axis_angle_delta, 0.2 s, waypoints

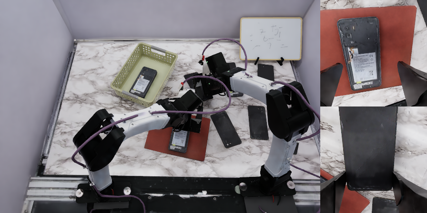R 394 -112 55, 44 29 -85, 33 -93 -14, 75. L 240 -11 69, 41 -28 -87, -29 -94 16, 92. Camera -155 76 940, 49 0 -87, -3 -100 -2

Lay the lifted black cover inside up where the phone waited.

right position: 0.2 -0.4 -0.2; rotation: -0.97 -0.12 0.21 6.8; gripper: 6.1
left position: -0.6 0.9 -1.3; rotation: 0.95 -0.03 0.30 7.7; gripper: 9.2
